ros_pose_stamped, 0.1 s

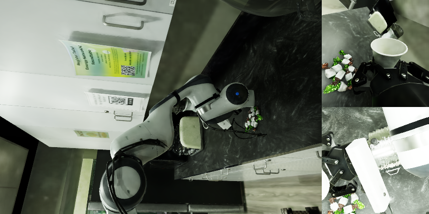R 674 156 114, 46 83 -33, 69 -10 72, 73. Camera 142 -604 549, 53 84 -14, -1 -17 -99
pose: {position: {x: 0.6736, y: 0.1560, z: 0.1145}, orientation: {x: -0.466, y: -0.669, z: -0.577, w: 0.059}}
gripper: {position: 0.0733}

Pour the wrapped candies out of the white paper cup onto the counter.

pose: {position: {x: 0.6693, y: 0.1436, z: 0.1113}, orientation: {x: -0.578, y: -0.580, z: -0.553, w: 0.152}}
gripper: {position: 0.0726}
